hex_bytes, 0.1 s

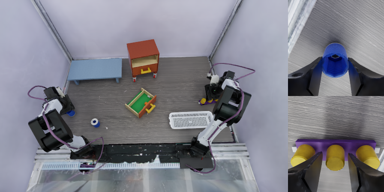R 439 894 504, -7 93 36, 98 0 19, 41. L -495 879 416, -27 87 42, 84 0 54, 43. Camera 929, -1 86 51, 100 1 0

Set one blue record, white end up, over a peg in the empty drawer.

7FA7FB80C8008008009C2800800800800800800FFF
